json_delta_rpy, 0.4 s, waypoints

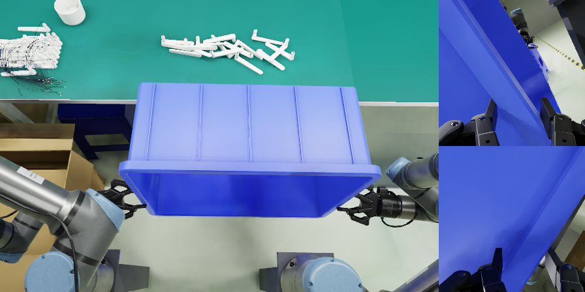R 247 -455 611, 11 98 -14, -87 3 -50, 47. L 245 191 612, 11 -99 -2, -87 -8 -49, 47. Camera 20 -44 1694, 36 -1 -93, 1 -100 2

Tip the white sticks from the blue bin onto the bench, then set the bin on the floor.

{"right": {"position": {"x": -8.0, "y": -56.3, "z": -90.1}, "rotation": {"roll": 0.2, "pitch": 1.5, "yaw": -0.1}, "grip": 0.27}, "left": {"position": {"x": -5.4, "y": -59.3, "z": -88.5}, "rotation": {"roll": -0.4, "pitch": 1.5, "yaw": -0.2}, "grip": 0.28}}
